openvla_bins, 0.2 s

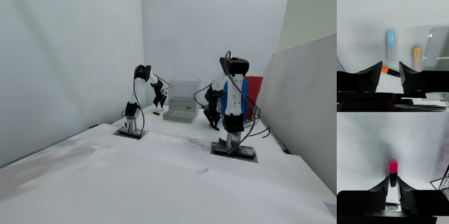R 326 91 984, 8 86 51, 96 -21 19, 24. L -86 -58 1353, 18 74 64, 90 13 -41, 50. Camera 399, 0 -96 -29

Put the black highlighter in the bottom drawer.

128 128 128 128 128 128 0 132 139 141 128 128 128 141
